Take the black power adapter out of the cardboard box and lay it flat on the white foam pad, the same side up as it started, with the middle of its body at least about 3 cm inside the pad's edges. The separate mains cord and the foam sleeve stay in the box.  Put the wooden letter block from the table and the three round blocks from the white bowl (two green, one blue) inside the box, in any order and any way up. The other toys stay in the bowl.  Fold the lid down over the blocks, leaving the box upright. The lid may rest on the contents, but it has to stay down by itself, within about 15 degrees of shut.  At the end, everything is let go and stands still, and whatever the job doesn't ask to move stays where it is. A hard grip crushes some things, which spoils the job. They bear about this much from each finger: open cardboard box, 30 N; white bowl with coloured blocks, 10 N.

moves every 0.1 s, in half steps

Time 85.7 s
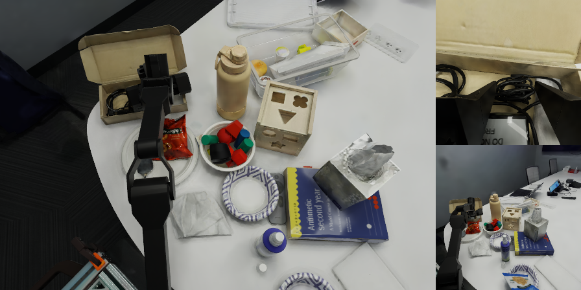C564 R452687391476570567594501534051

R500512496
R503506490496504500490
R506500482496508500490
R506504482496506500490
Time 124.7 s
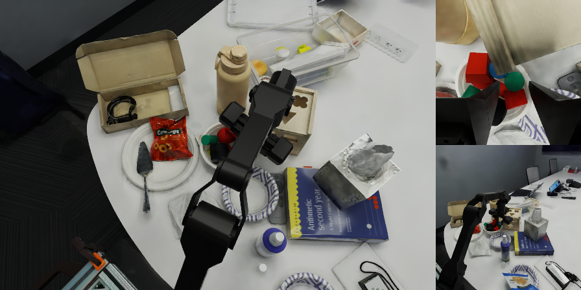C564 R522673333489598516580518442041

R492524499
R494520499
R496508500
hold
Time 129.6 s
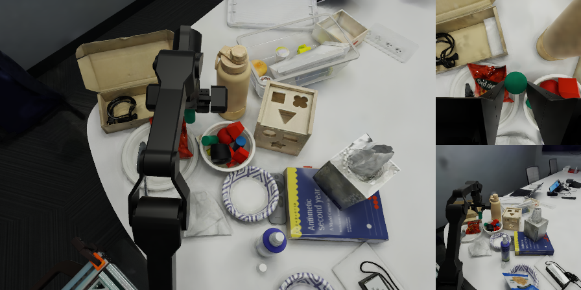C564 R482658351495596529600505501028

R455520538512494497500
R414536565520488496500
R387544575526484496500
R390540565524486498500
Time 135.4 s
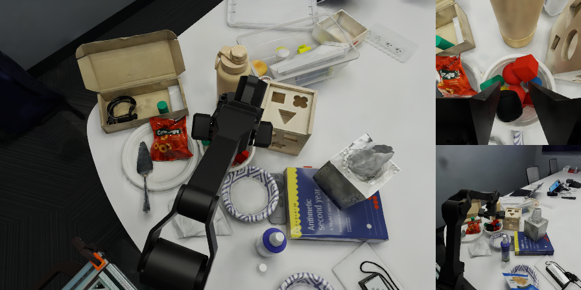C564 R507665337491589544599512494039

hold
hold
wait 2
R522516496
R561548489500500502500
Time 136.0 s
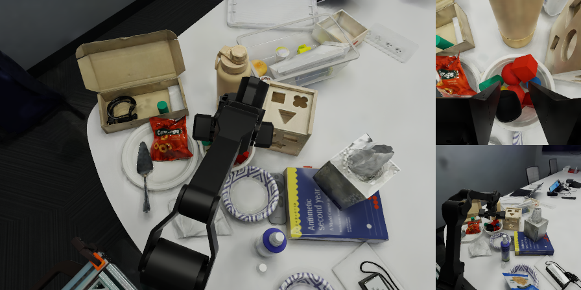C564 R510667337491589545599513495039

R572560482500502504500
R541536487
R508510499
hold
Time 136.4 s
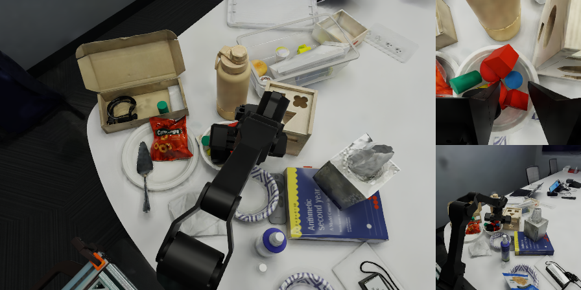C564 R517673335490589545599514494039

hold
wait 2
R500512502500494498500
R498524504502490496500
R498524504502490496500
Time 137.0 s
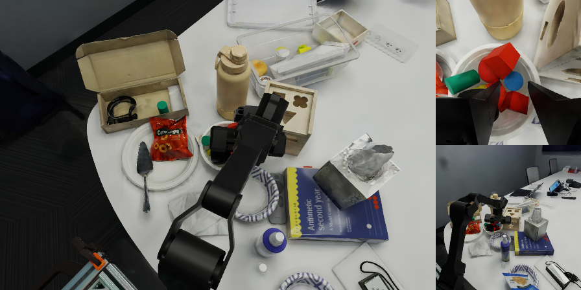C564 R517676335489589545599513498039

R496524506
R495524510
R498520506
R498506502
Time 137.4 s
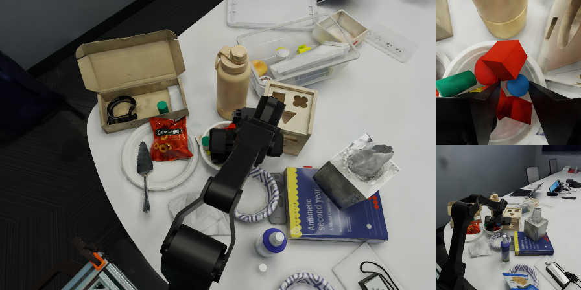C564 R516679337489588545599512500039

R498502500
R498502500500500500495
R500502500500500500495
R500502500500500500492
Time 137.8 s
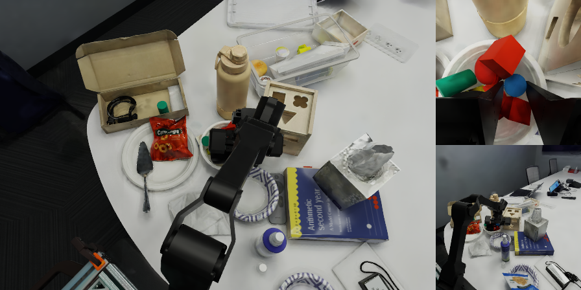C564 R516680337489588545599512500031

R500500500500500500492
R500500500500500500492
R500500500500500500492
R500500500500500500495
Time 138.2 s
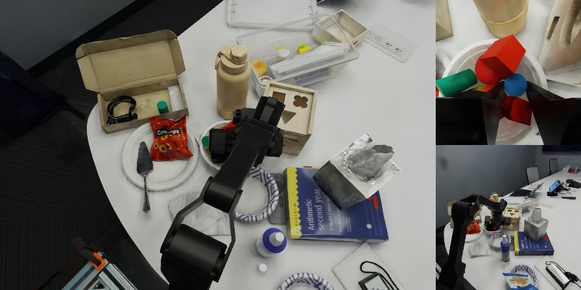C564 R516680337489588545599513500027

R500500500500500500495
R504490496500500500506
R508478495
R510476495
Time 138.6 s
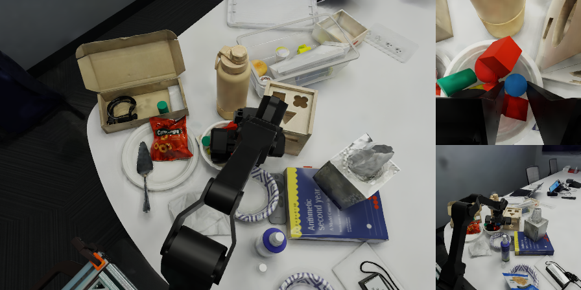C564 R518678336489589545599513499027

R506476497
R504474494
R506470495
R506474497
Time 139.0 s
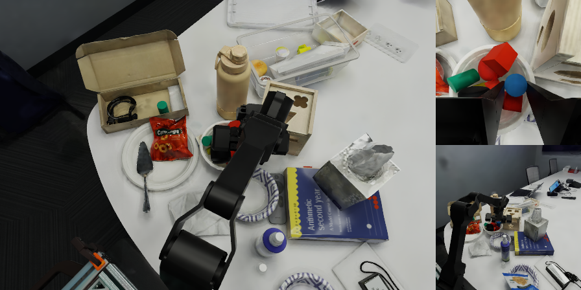C564 R519673335489589545599513499027

R502476494
R499474494
R499470494
R501468494
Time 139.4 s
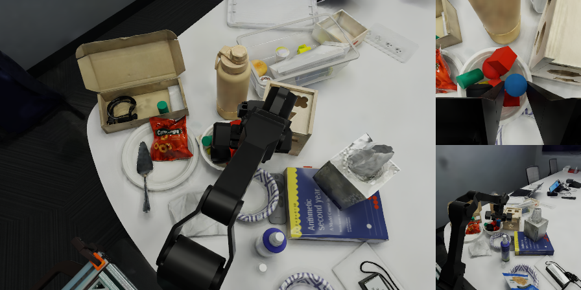C564 R519667334489589545599513499027

R501468492
R501468494
R498470496
R498470498
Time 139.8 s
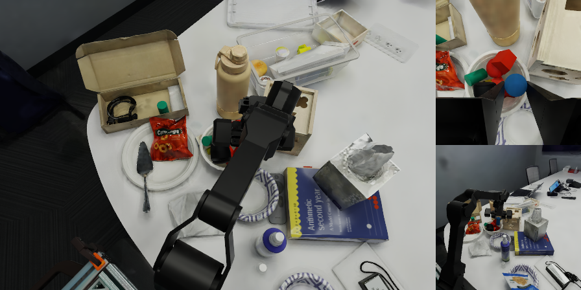C564 R519662333489589545599513499027

R498468498
R498480498
R500490498
R500498500
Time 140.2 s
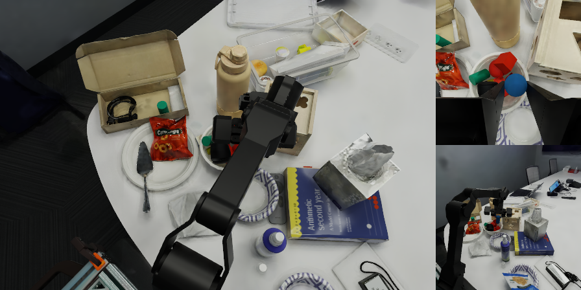C564 R519658333489589545599513499027

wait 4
R475494506500496500500
R416482519500488502500
R341466531500478504500
R291456524500474504500
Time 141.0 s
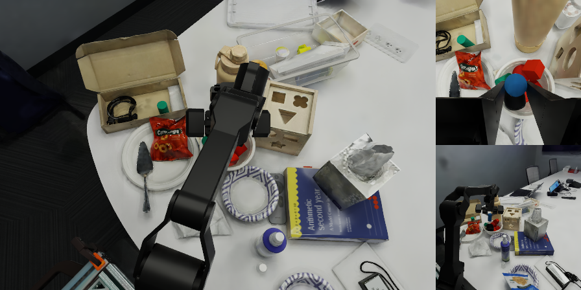C564 R498654337483588543599514510027

R283452506502472504500
R312460488502476504500
R381474484500484504500
R453490490498494502500
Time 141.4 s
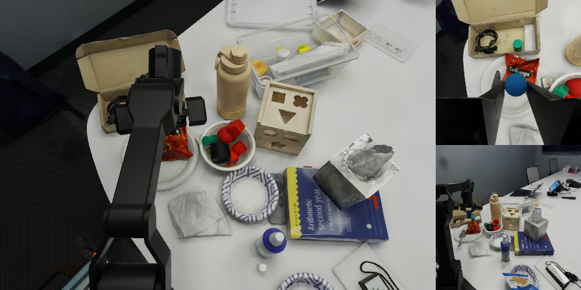C564 R466647336475588541596516524027

R494498498
hold
hold
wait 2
R495506516500500498500
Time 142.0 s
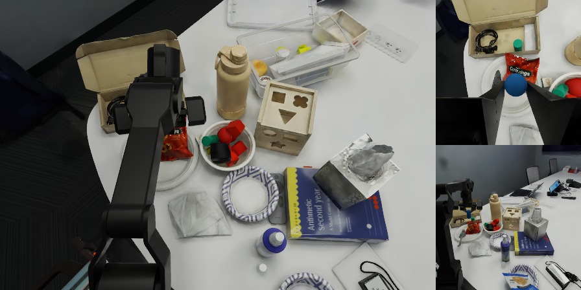C564 R466647336475588541596516524027

R476524550501502492500
R450548590503506486500
R428570612503508484500
R418580610505510484500
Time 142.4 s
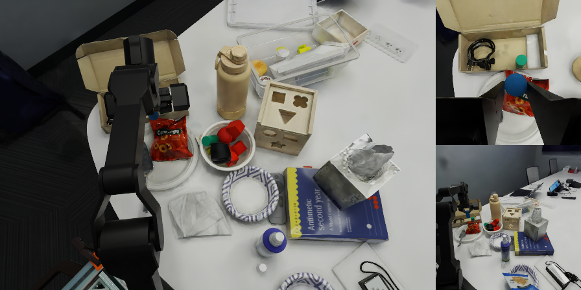C564 R455658354485589543598506521027

R421576586507508487500
R445552554505506490500
R478522522
R498504506
